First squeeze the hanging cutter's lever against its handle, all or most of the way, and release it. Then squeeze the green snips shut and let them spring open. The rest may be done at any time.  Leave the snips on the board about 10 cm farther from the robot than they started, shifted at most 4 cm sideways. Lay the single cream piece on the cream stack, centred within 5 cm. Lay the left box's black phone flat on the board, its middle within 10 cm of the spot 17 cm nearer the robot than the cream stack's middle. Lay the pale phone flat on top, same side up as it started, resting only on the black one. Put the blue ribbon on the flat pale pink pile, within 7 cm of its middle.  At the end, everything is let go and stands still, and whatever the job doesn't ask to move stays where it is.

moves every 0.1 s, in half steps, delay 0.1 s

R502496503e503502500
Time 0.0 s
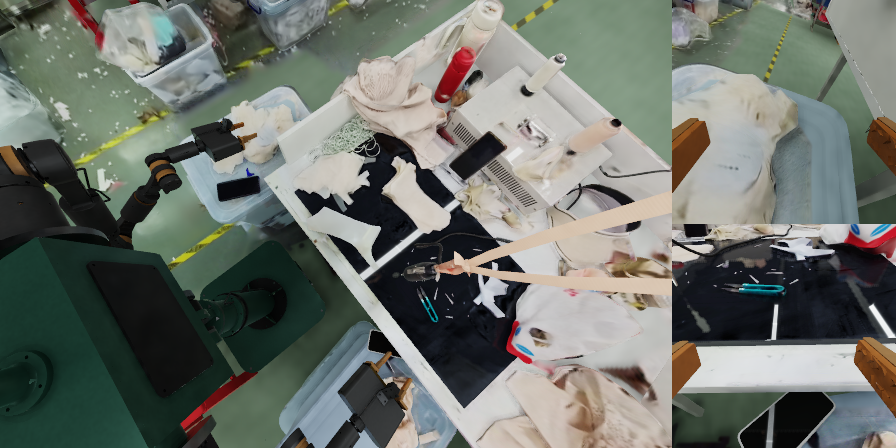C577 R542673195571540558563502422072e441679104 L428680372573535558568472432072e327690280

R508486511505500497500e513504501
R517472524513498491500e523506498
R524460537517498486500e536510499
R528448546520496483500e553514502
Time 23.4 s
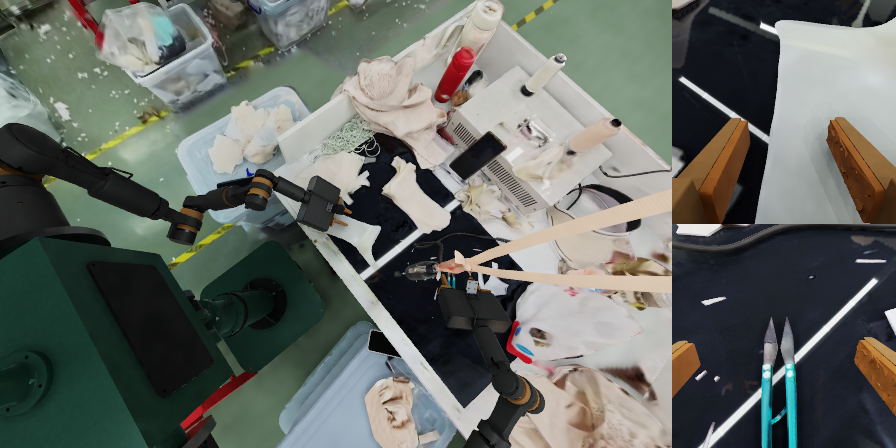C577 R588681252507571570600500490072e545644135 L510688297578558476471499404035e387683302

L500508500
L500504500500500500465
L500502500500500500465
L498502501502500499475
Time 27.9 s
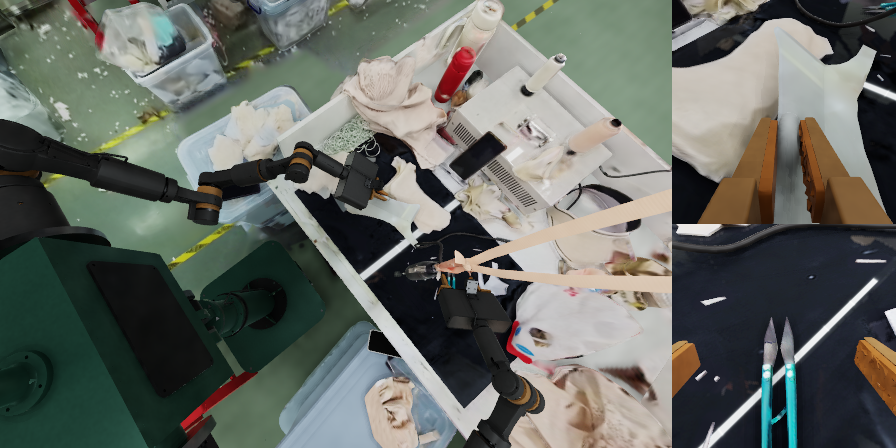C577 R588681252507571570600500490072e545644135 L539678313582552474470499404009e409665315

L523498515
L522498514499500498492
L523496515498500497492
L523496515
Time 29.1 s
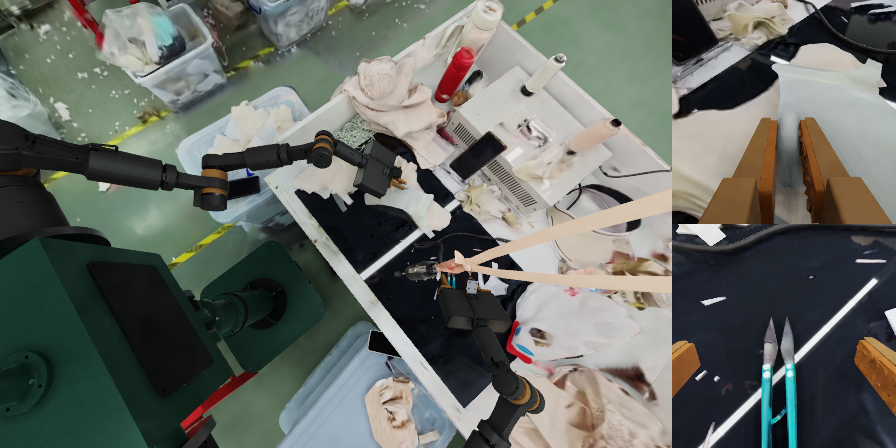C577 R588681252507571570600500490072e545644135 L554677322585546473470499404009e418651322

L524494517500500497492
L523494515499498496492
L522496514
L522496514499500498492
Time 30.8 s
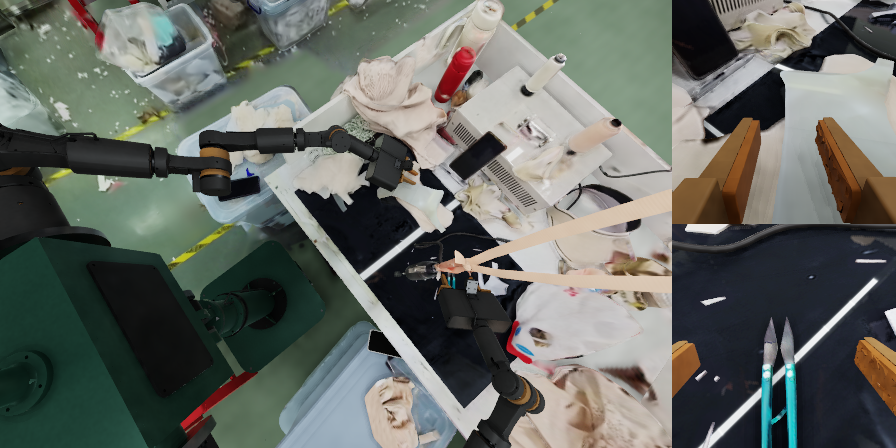C577 R588681252507571570600500490072e545644135 L562677327586543474471500404026e426633325

L494484499
L492488499500500500540
L489482498500500500540
L488478496499500498533
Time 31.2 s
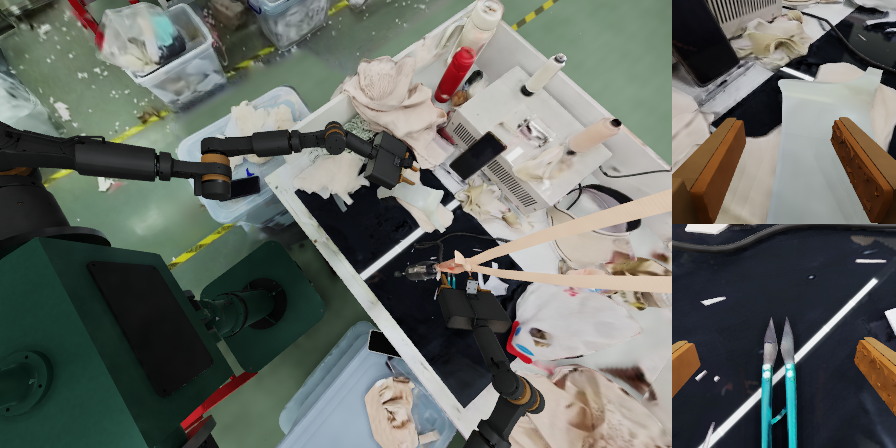C577 R588681252507571570600500490072e545644135 L560673327586543474471500404050e423640325

L486482498500500500521
L492492499500500500510
hold
hold
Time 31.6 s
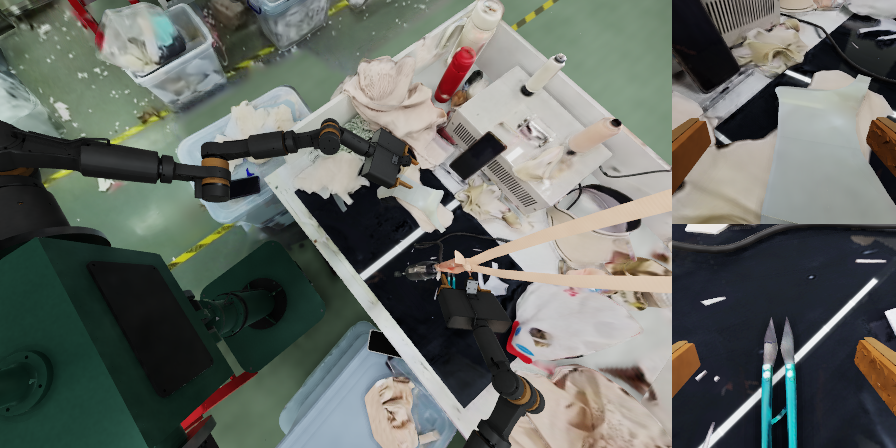C577 R588681252507571570600500490072e545644135 L559670326587543474471500404071e421644325

hold
hold
L499498498e500502500
L495496493499502498500e496506498
L490492485499504498500e494514495
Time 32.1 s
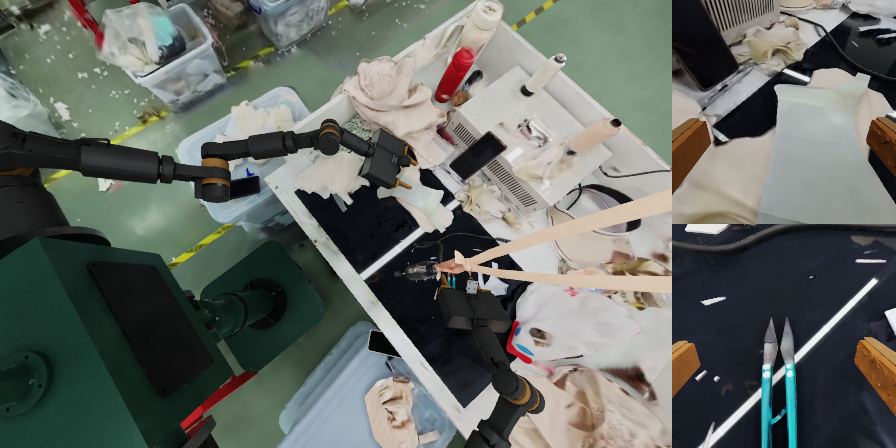C577 R588681252507571570600500490072e545644135 L558670325586543473470500404071e420646325

L484488477496506498500e490522493
L479484473495506496500e486528490
L472480471497508495500e482536486
L464476467497508495500e478540483
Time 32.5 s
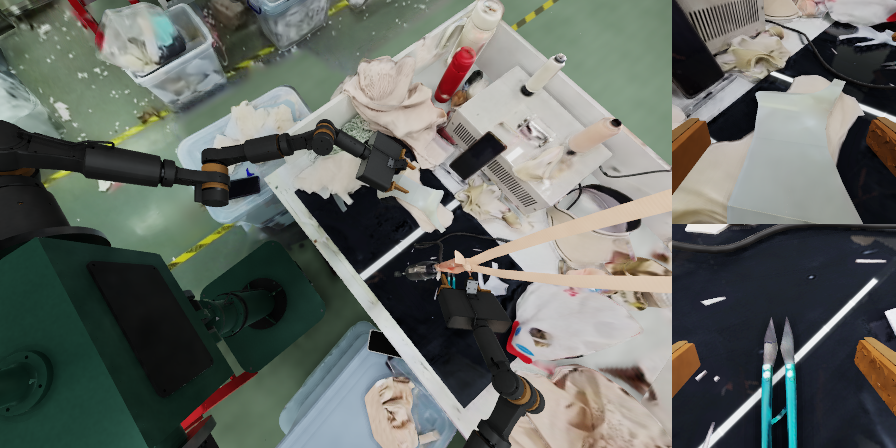C577 R588681252507571570600500490072e545644135 L553666320586540467465498406071e417651322

L455474468495508496500e473544480
L446470472495508493500e471546476
L437472476495508493500e466550473
L427470480497508492500e463550472
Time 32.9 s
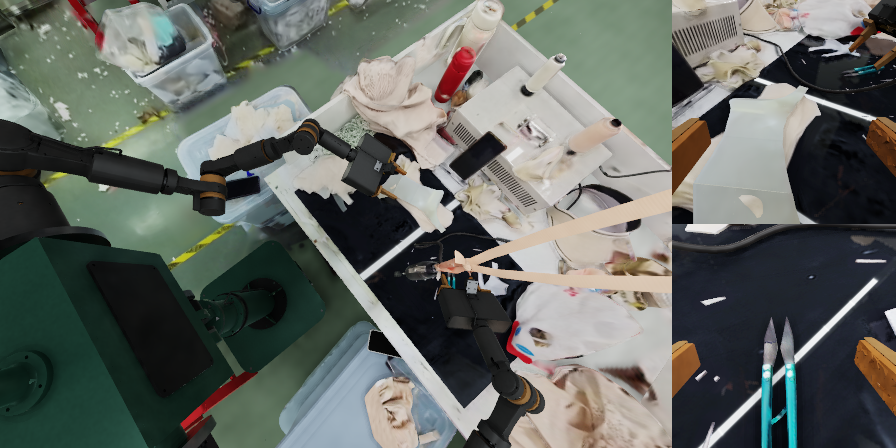C577 R588681252507571570600500490072e545644135 L542660314585535460459497409071e411661318

L419472486497506492500e458552468
L410474490498504494500e457550467
L402474496500502493500e453548465
L398480498498500494500e452546463
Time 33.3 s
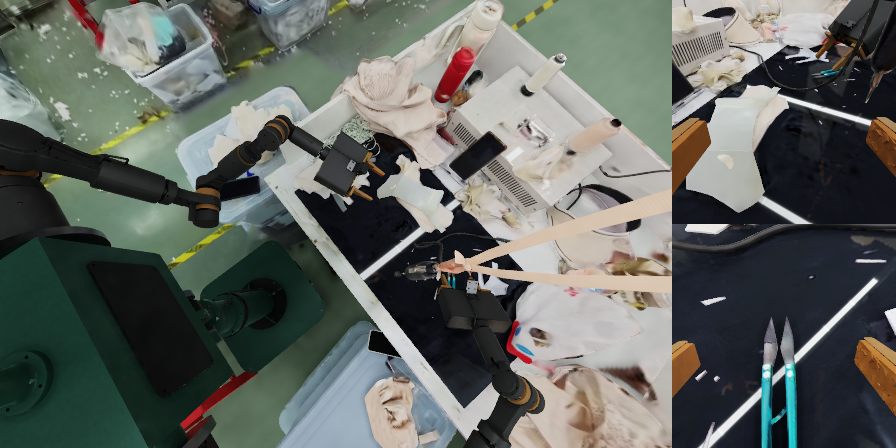C577 R588681252507571570600500490072e545644135 L522653311585530457455499411071e402671311

L391482501501500494500e451542461
L386488505501498494500e450540460
L387492506502496496500e450536460
L385494508503496498500e451532461
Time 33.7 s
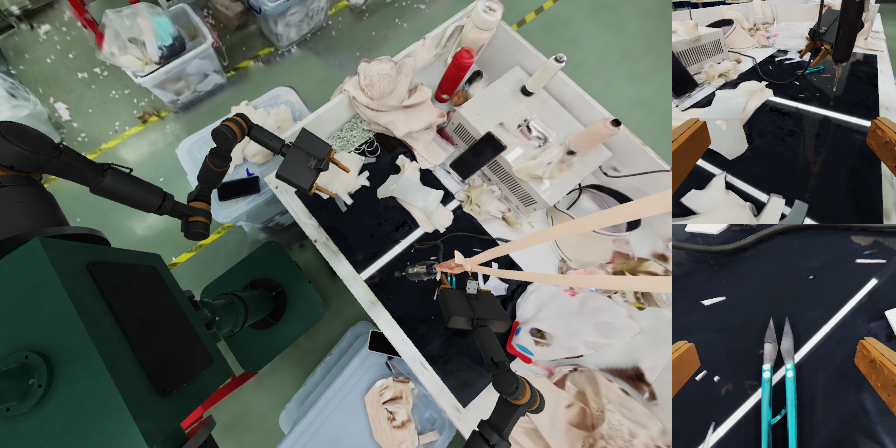C577 R588681252507571570600500490072e545644135 L498650312587527458456502410071e392680303

L387494506502494496500e452528463
L391498506503494498500e453524465
L399502506503494500500e458520468
L406506503503494500500e461516469
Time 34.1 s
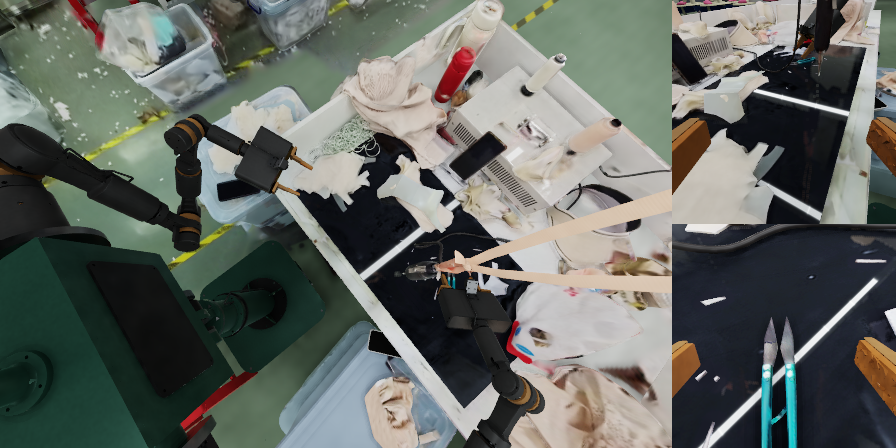C577 R588681252507571570600500490072e545644135 L475649313588527462459505409071e382685295

L418504502503494500500e465514471
L430504501503494500500e469510478
L444502500e475508481
L460502499500496500500e484504487
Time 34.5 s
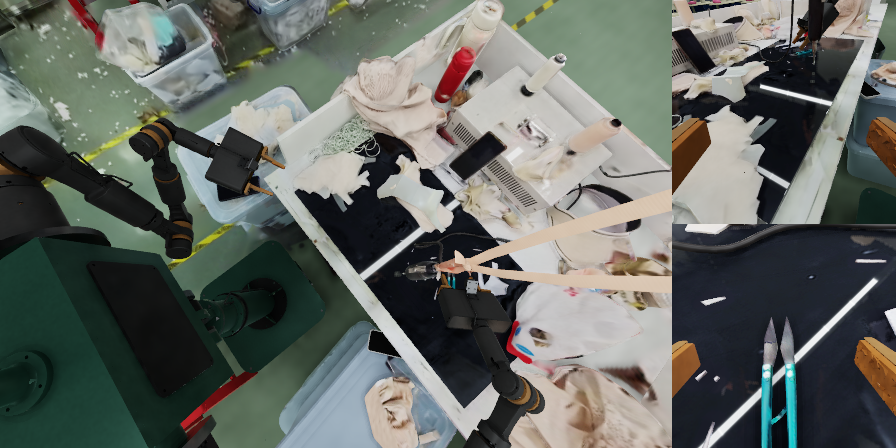C577 R588681252507571570600500490072e545644135 L459650314590528466463506407071e376687290

L477500499e490502493
L490502500e497500500
hold
hold
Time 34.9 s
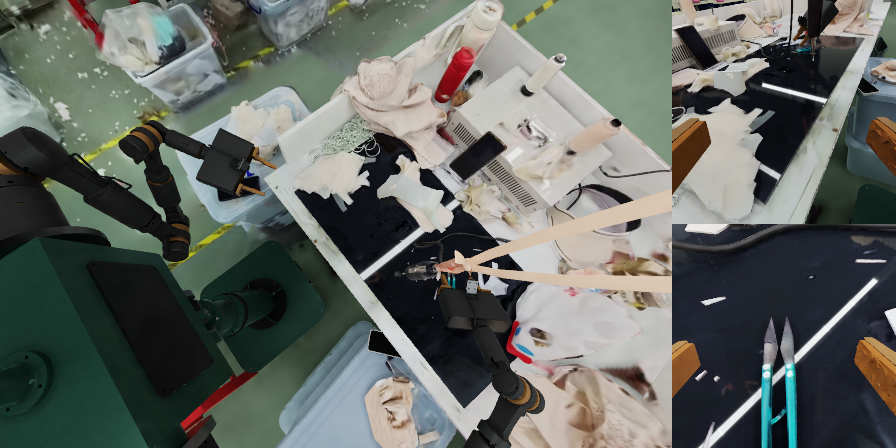C577 R588681252507571570600500490072e545644135 L456650314590528467464506407071e373688288

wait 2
L493532522497490510500e485504493
L465620571486466532500e444512469
L409714613475444555500e400512438
L346760614475434569500e378504425
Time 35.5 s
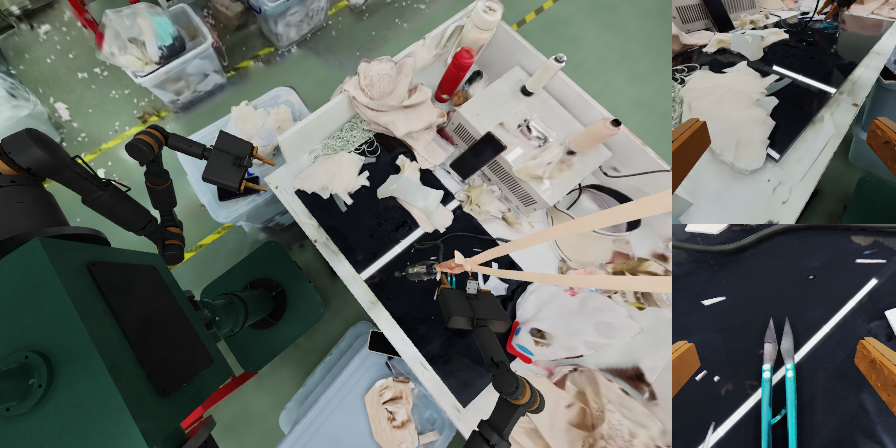C577 R588681252507571570600500490072e545644135 L447675328588546485488491401071e363689282

L311738587481440570500e386494429
L354654542489464547500e425490453
L438558512495486518500e469494480
L487512499
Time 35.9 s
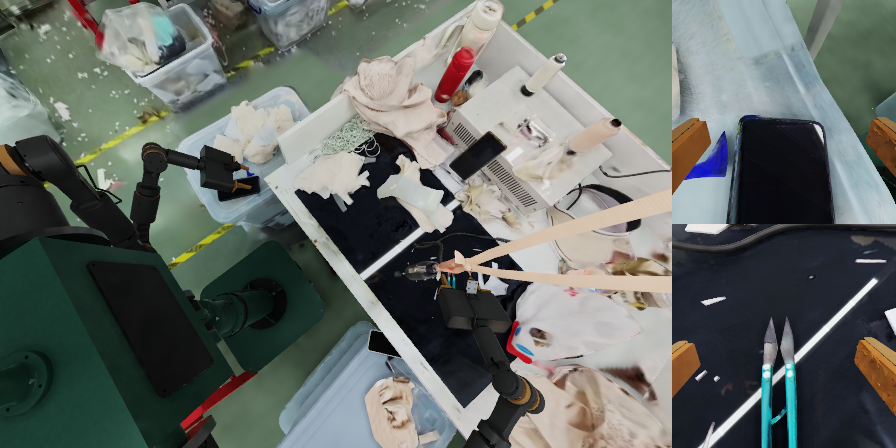C577 R588681252507571570600500490072e545644135 L419709341568573504522484404071e347689272

hold
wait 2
L502506499e496500498
L506520498e494498492
L505524497e496498491
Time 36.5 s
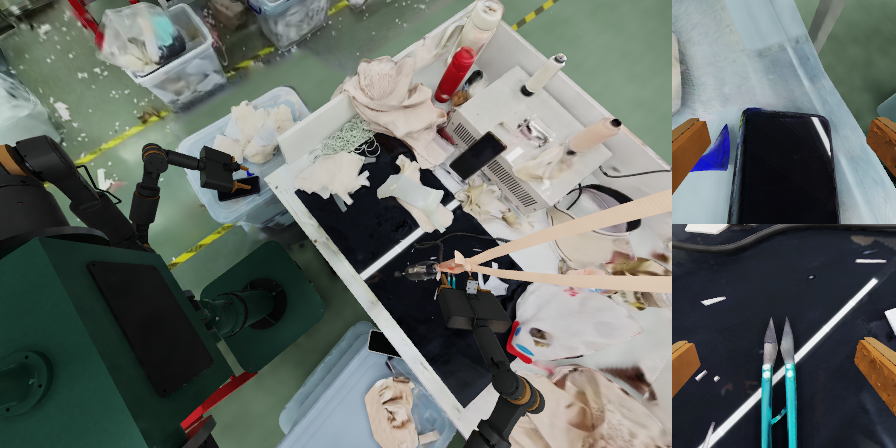C577 R588681252507571570600500490072e545644135 L420711341568573504523484404071e346688271

L500512497e498498497
hold
hold
hold
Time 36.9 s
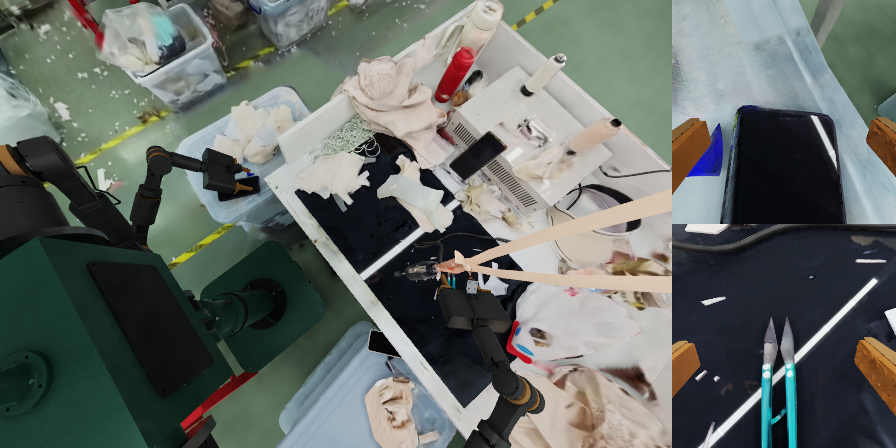C577 R588681252507571570600500490072e545644135 L420712341568573504522484404071e345688270

hold
L497512500
L494522499
L494518499
L497516500
L498518501
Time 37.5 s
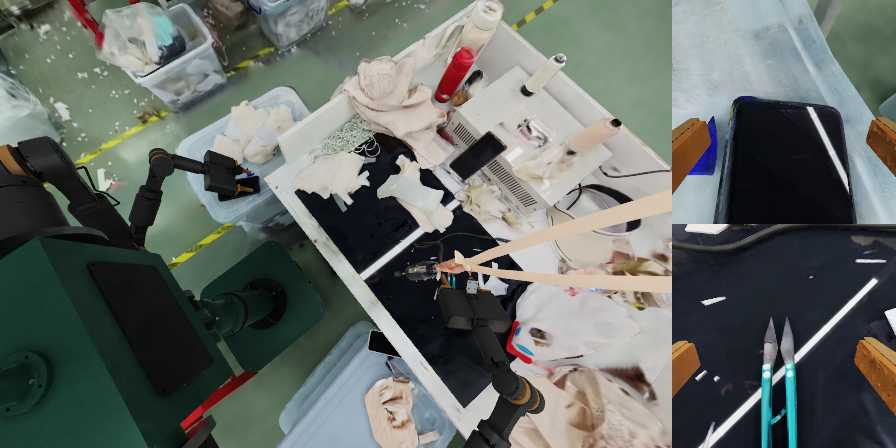C577 R588681252507571570600500490072e545644135 L420716340568573504522484404071e343688269

L499516498
L499512498
L499508498
L499506498
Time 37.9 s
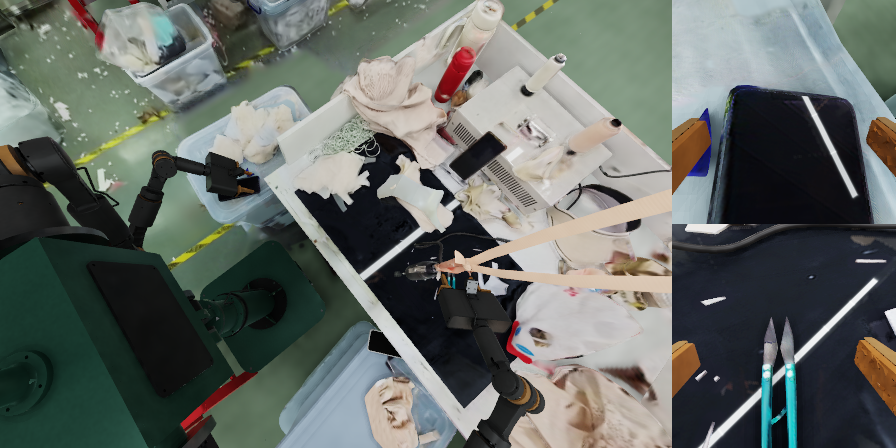C577 R588681252507571570600500490072e545644135 L419719340568573504522484404071e342687268

L502504496
L503502493
L500500493503500500500
L500500493
